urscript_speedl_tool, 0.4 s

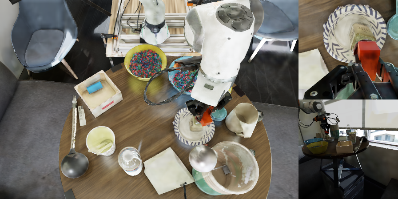R 174 591 239, 5 98 -17, 97 0 25, 29. Camera 719, 0 89 45, 100 0 0

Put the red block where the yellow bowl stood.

speedl(in_tool([0.007, -0.012, -0.045, 0.00, 0.00, 0.02]), a=5)
rq_move(255)
